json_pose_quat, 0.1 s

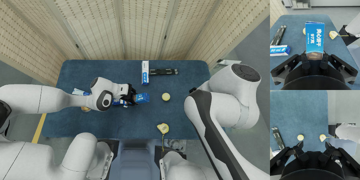R 319 -245 293, -5 2 -100, -100 2 5, 85. L 379 40 121, 2 -70 -71, -100 -2 0, 49. Camera 148 16 874, 37 6 -93, 12 -99 -1
{"right": {"position": [0.319, -0.245, 0.293], "rotation": [0.010, 0.700, -0.713, -0.026], "gripper": 0.085}, "left": {"position": [0.379, 0.040, 0.121], "rotation": [0.264, 0.662, -0.647, 0.272], "gripper": 0.049}}

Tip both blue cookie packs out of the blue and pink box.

{"left": {"position": [0.379, 0.039, 0.121], "rotation": [0.261, 0.663, -0.649, 0.267]}}
